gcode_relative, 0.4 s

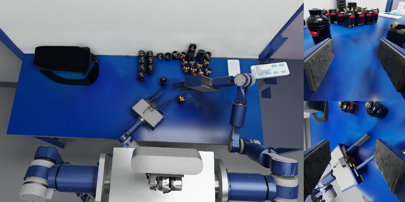R 437 -81 169, 12 74 -67, 12 -68 -73, 53. L 423 -19 38, 76 -62 -22, -63 -77 1, 55. Camera 1 37 1297, 30 0 -95, 5 -100 1

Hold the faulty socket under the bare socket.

T1 G91 G1 X0.0 Y0.0 Z0.0 A0.0 B0.0 C0.0 S53.7
T2 G91 G1 X-17.8 Y-8.1 Z0.6 A0.2 B0.3 C-1.1 S54.3
